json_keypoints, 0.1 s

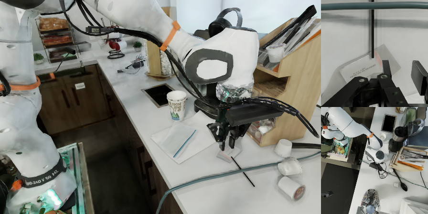R 545 -241 75, -1 -1 -100, -97 23 1, 30. Camera 195 -554 480, 34 80 -50, 90 -44 -9
{"arm": {"points": [547.1, -239.2, 194.5, 569.7, -246.3, 74.2, 521.0, -234.8, 74.8]}}

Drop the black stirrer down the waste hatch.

{"arm": {"points": [559.4, -263.0, 183.7, 583.5, -268.4, 63.6, 534.3, -257.7, 63.7]}}
